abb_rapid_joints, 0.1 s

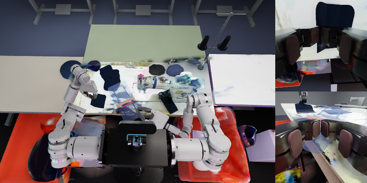R joints -31 90 83 83 -57 -101 -18, 397 17 20, 52 84 -13, 85 -53 0, 17. L joints -130 -78 117 -109 -39 135 -40, 487 416 61, 0 1 -100, -11 -99 -1, 16. Camera -129 -10 1393, 46 2 -89, 2 -100 -1
T_ROB_R: MoveAbsJ [-30.6,90.4,83.2,83.5,-56.6,-100.9,-18.5], vmax, fine, tool0;
T_ROB_R: g_MoveTo 17.0;
T_ROB_L: MoveAbsJ [-129.5,-77.6,117.5,-109.1,-38.6,135.3,-40.4], vmax, fine, tool0;
T_ROB_L: g_MoveTo 16.3;

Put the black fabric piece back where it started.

T_ROB_L: MoveAbsJ [-129.1,-76.3,116.3,-109.0,-38.7,134.9,-39.8], vmax, fine, tool0;
T_ROB_L: g_MoveTo 16.4;
